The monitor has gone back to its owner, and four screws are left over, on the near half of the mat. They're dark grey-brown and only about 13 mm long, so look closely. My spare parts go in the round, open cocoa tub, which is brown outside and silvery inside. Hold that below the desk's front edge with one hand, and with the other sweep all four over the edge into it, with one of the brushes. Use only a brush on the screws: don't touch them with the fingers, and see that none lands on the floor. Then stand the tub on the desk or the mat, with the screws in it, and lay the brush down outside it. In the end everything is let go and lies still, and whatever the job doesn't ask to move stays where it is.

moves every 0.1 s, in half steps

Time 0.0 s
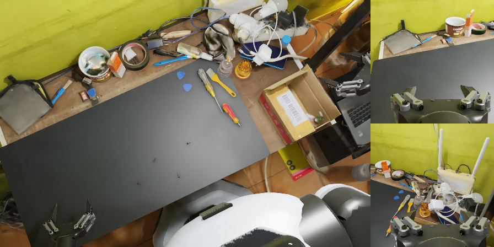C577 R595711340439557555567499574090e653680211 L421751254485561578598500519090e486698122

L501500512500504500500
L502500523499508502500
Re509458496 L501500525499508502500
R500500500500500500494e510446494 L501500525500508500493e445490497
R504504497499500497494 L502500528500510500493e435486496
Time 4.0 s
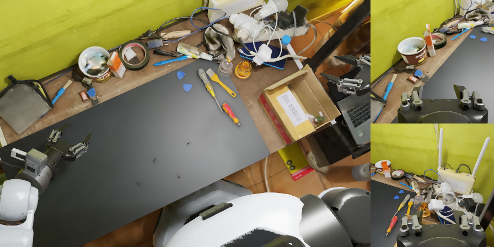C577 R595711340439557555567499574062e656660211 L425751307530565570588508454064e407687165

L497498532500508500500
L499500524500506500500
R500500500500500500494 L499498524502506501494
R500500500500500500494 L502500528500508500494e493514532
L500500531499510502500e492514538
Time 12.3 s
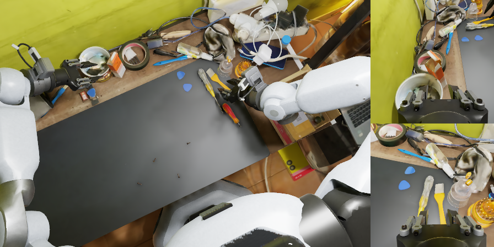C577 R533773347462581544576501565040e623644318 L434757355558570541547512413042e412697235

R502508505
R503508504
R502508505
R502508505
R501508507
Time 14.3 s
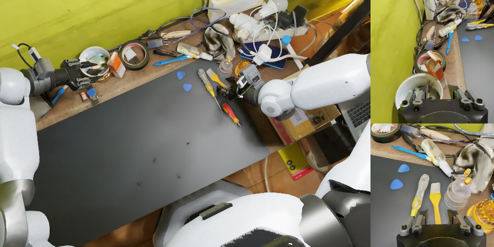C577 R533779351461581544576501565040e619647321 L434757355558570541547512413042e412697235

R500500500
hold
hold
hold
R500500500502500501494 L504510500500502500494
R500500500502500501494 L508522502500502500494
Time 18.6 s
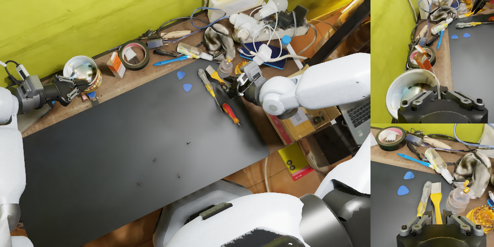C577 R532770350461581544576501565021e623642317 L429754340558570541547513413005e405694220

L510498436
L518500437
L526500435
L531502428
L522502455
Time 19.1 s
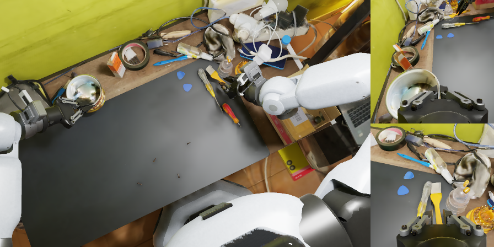C577 R532770350461581544576501565021e623642317 L433753324558570541547513412005e402692203

L524504456
L529502443498502499500
L531504428
L522502455
L525502454
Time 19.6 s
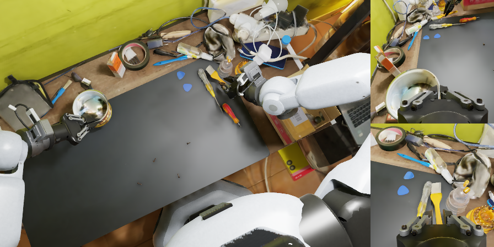C577 R532770350461581544576501565021e623642317 L439754312559570540546512412005e400688191

L529502441
L532506427
L524504452
L525502454500504500500
L529500443
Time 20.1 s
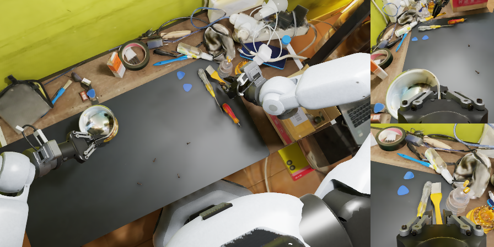C577 R532770350461581544576501565021e623642317 L445754299559570540545513412005e400681179

L533504429
L526504453e506478465
L527504451e505476467
L528502440
L534504428
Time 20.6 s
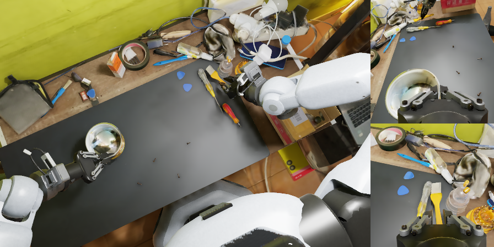C577 R532770350461581544576501565021e623642317 L451754285559570541545513412005e401671169

L525504450
L526506448
L529504441498502499500
L536506424
L527504451
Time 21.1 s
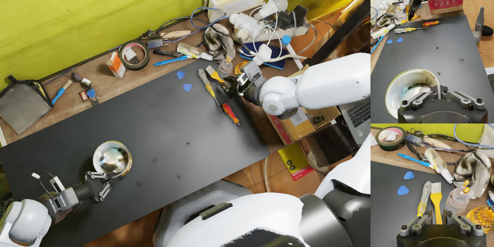C577 R532770350461581544576501565021e623642317 L457754272559570540544513411005e403656163

L525504450
L529502441
L536506424498504499500
L526506448
L523504449
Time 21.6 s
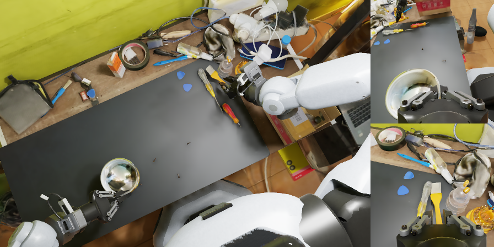C577 R532770350461581544576501565021e623642317 L462755260560570539543513411005e405644161

L528502440
L536504424
L527504451e507456513
L525504450e505458516
L529502438
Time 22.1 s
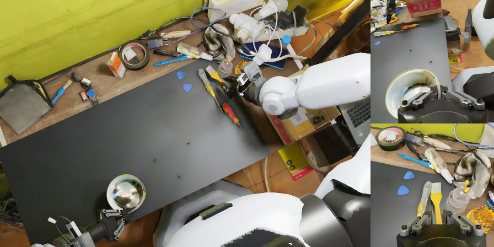C577 R532770350461581544576501565021e623642317 L468755246559570540543514411005e408631162

L536504424
L525502450
L525502450
L529504441
L537504427496502498500
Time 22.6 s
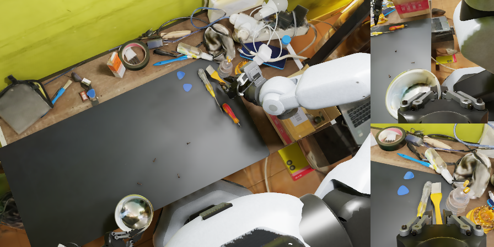C577 R532770350461581544576501565021e623642317 L474756232560570539542514411005e410623164

L538508429
L539512430
L534510441
L533520447e485516517
L534534450e475536514
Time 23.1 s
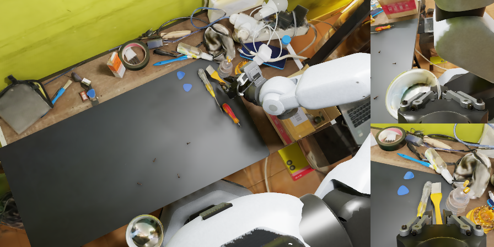C577 R532770350461581544576501565021e623642317 L482760218560570539542514410005e409624167

L529552459
L520564474
L511572487
L506574492
L503550495
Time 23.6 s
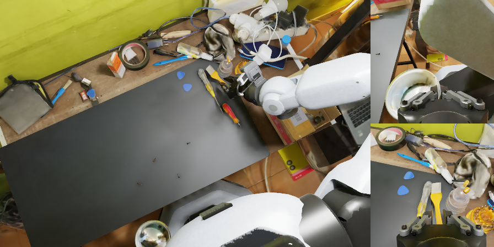C577 R532770350461581544576501565021e623642317 L486775214560570539543513410005e404643165

L501552494
L502564496
L499554497
L499556497
L499568497
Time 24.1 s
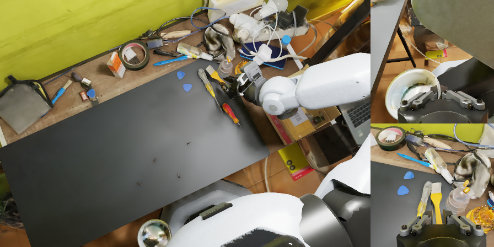C577 R532770350461581544576501565021e623642317 L486788214560570538543512410005e403655163

L499554497
L496544507
L496544516
L497528514
L495510520
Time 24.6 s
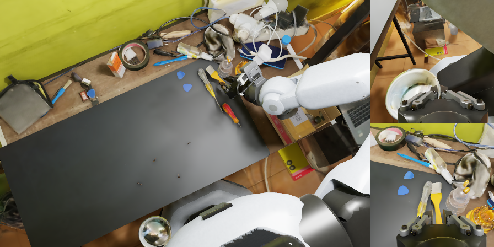C577 R532770350461581544576501565021e623642317 L485799217560570538542512410005e403667163

L497504528
L496502530
L498500521
L497500519
L500498518
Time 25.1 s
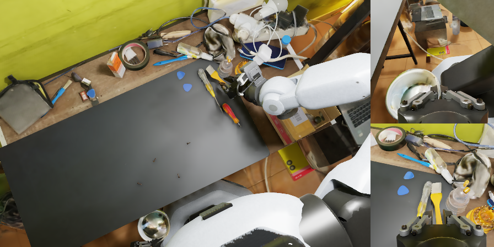C577 R532770350461581544576501565021e623642317 L484799223560570538542512410005e403669163

L501498516
L503498513
L503498508
L503498508
L502498510
